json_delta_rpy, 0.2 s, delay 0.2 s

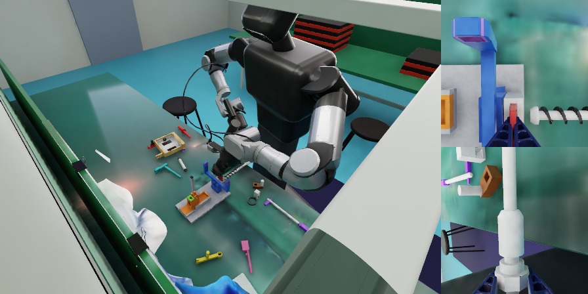R 63 -38 52, 10 82 -57, 11 -58 -81, 27. L 281 7 93, 10 -40 -91, -98 -21 -1, 4. Camera 644 618 871, -39 -65 -65, -86 51 0

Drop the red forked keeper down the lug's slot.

{"right": {"grip": 0.00}, "left": {"position": {"x": 0.1, "y": 1.3, "z": 4.9}, "rotation": {"roll": 0.3, "pitch": 0.2, "yaw": 0.1}, "grip": 0.00}}
